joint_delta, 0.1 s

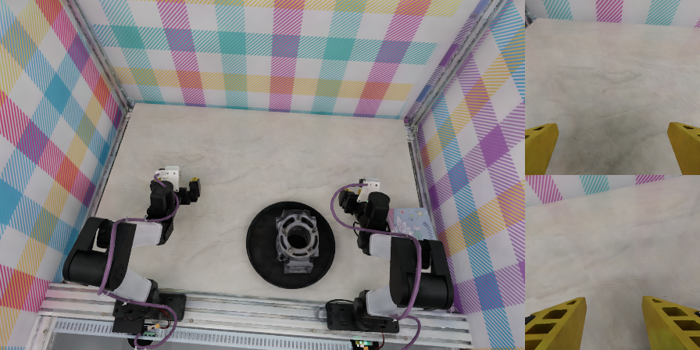R joints -2 89 22 39 -8 8, 378 -297 66, 87 10 -49, 2 -99 -17, 46. L joints -7 90 22 41 -8 -7, 382 278 71, 89 2 -46, 4 -100 3, 93. Camera -90 -10 1000, 48 1 -88, 5 -100 1

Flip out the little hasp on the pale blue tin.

R507472533362555574488
